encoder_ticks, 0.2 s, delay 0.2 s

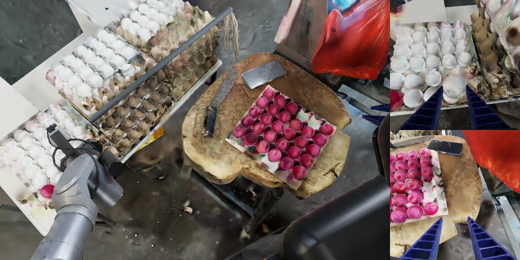R joints 90 -79 -41 -136 -37 -1 -57, 227 -401 260, 68 18 -71, 26 -97 0, 44. L joints -58 81 -78 -90 27 35 0, 532 457 221, 72 22 -66, 30 -95 1, 40. Camera 128 256 984, 36 -18 -91, -44 -90 0
3073,1152,1579,500,1628,2042,1404,44,1390,2972,1157,1019,2360,2443,2051,40

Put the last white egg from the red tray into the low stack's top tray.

3073,1152,1579,500,1628,2042,1404,44,1347,2888,1139,1184,2435,2424,2108,34
